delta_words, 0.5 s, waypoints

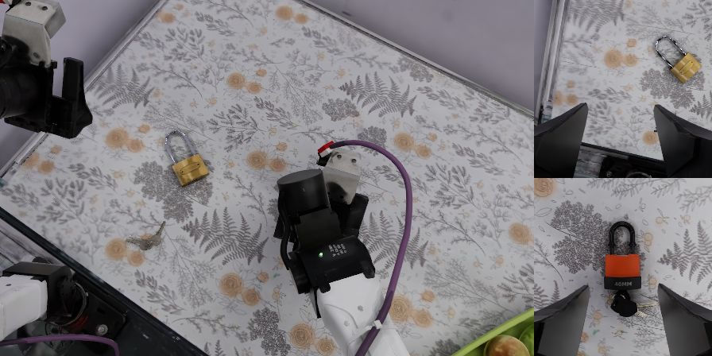R 81 697 175, 16 81 56, 96 0 -28, 68. L -294 544 309, 19 78 60, 95 0 -31, 69. Camera 762, 0 94 34, 100 0 0

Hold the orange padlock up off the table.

R left 2 down 36 near 3 tipnear 1 L right 43 down 2 tipnear 7 cw 4 tipright 8 close 9
